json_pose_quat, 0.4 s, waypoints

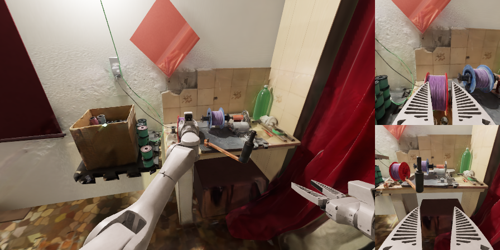R 297 -421 143, 93 15 -35, 16 -99 -1, 76. L 667 30 238, 99 4 -16, 4 -100 2, 50. Base. Camera -118 27 613, 89 0 -45, 0 -100 0
{"right": {"position": [0.297, -0.421, 0.143], "rotation": [0.049, -0.819, -0.062, -0.569], "gripper": 0.076}, "left": {"position": [0.667, 0.030, 0.238], "rotation": [0.006, -0.760, -0.020, -0.649], "gripper": 0.050}, "base": [0.000, 0.000, 0.000]}

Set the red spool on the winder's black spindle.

{"right": {"rotation": [0.048, -0.819, -0.062, -0.568], "gripper": 0.077}, "base": [0.019, -0.001, -0.005]}
